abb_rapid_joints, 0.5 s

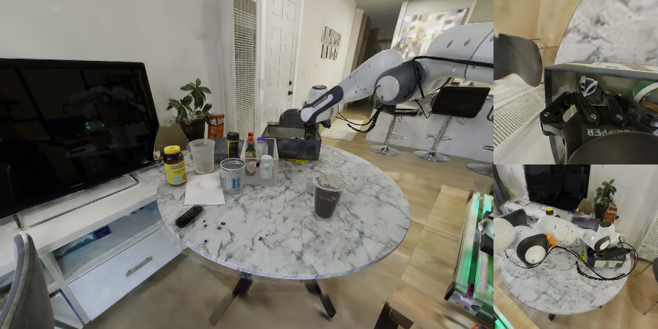R joints -18 78 -11 -45 3 145 -58, 780 -372 44, 26 -28 -93, -55 75 -38, 39. Camera 158 645 442, 68 -58 -45, -65 -76 0
MoveAbsJ [-18.2,78.4,-11.2,-45.0,3.1,145.0,-57.5], vmax, fine, tool0;
g_MoveTo 38.5;

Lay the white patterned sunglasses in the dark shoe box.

MoveAbsJ [-19.2,78.9,-10.5,-44.2,1.5,145.9,-58.0], vmax, fine, tool0;
g_MoveTo 50.0;
